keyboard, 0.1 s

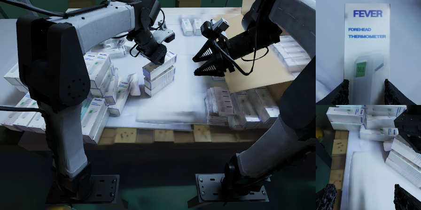R 118 302 372, -81 58 5, 7 1 100, 61. L 2 391 513, 33 88 35, 70 2 -72, 37. Camera 546, 0 80 60, 100 0 0

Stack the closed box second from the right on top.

L> f4 k1 x3
